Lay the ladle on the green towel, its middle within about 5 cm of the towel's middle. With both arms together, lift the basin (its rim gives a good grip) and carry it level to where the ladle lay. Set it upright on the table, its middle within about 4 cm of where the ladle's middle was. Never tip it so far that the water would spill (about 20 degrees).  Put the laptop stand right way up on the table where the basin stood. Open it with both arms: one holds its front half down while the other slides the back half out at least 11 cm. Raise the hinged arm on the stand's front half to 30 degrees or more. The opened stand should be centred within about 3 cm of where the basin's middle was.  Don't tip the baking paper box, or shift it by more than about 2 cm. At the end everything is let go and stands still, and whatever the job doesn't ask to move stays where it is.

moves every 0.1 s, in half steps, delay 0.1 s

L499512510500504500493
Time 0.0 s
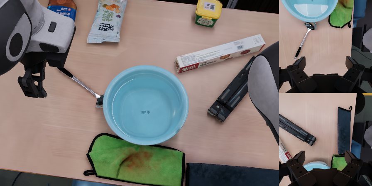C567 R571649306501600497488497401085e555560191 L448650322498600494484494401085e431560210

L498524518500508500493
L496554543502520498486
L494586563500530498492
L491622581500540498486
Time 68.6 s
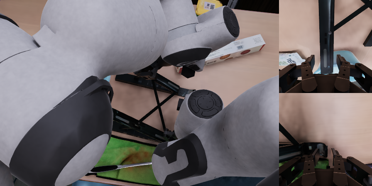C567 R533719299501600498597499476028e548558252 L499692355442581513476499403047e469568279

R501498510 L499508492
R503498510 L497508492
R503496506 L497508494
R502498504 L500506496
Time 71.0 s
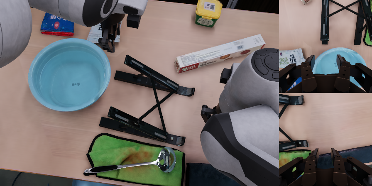C567 R553683303501600499597499474028e572556206 L482666359499600500478500402048e441554258

R501482492 L500502504
R500484496 L500502504
R498488498 L498502502
R496494498 L498502502
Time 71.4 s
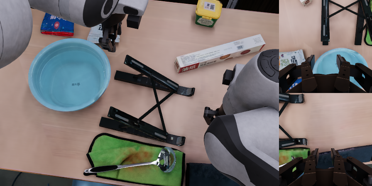C567 R554681302500600500597500476028e573557203 L483666359500600500476500403048e441554258

L498502502
R498504502 L498502502
R500504502
R500504504
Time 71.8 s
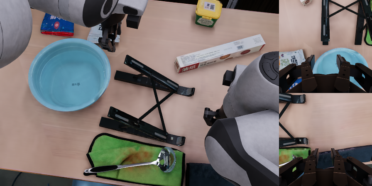C567 R553680301500600501597500476028e573558201 L483666359500600500476500403048e441554258

R500504504
R500504504
R500504504
R500504504
R500504504
R500504504
R500504504
R498504504
R498502504
R499500506
R499498506
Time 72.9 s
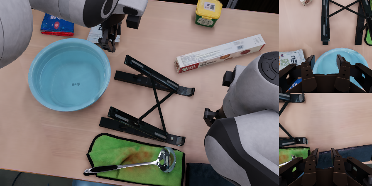C567 R554681301500600500597500476028e573557201 L483667359500600500476500403048e441554259

R498498504
R496500502
hold
hold
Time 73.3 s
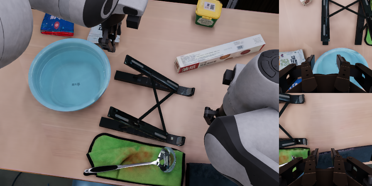C567 R554681302500600500597500476028e573557202 L483667359500600500476500403048e441554259

hold
hold
hold
hold
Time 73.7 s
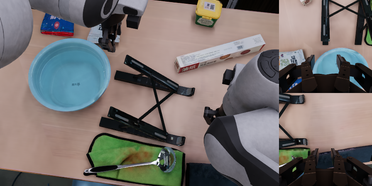C567 R554681302501600500597500476028e573557202 L483667359500600500476500403048e441554259

done
